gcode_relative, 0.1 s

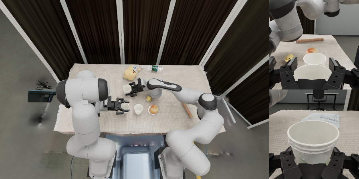R 521 108 53, -13 94 -31, 99 13 -1, 61. L 345 83 117, 8 -99 -13, -100 -8 0, 62. Camera -114 42 1134, 52 -1 -86, 3 -100 3

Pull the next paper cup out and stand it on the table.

T1 G91 G1 X-0.1 Y0.1 Z-1.4
T2 G91 G1 X0.5 Y-0.5 Z-6.1 A0.0 B0.0 C0.0 S62.0
